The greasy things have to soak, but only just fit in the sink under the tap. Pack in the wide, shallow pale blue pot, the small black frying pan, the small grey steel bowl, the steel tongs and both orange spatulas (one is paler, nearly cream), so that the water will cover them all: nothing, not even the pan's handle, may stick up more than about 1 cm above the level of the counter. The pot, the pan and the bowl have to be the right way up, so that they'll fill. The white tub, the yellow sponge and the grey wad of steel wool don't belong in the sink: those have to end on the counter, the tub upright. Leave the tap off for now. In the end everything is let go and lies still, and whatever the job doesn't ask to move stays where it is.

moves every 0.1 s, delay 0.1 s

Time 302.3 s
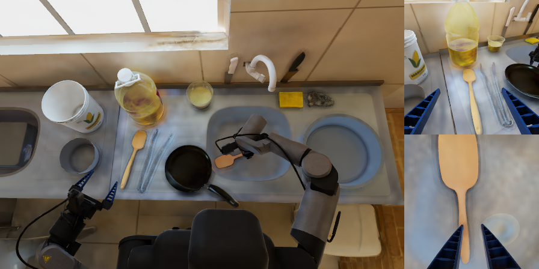C573 R529787316500600500465500594029e572690274 L392723277538527589592500461101e408731177

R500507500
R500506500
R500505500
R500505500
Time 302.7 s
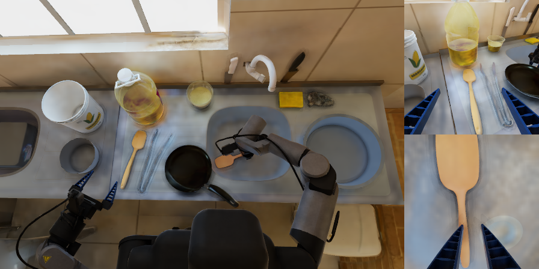C573 R530789316500600500465500594029e572691274 L392723277538527589592500461101e408731177

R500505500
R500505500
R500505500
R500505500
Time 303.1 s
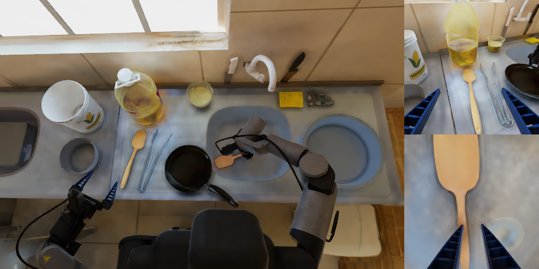C573 R530791316500600500465500594029e571692274 L392723277538527589592500461101e408731177

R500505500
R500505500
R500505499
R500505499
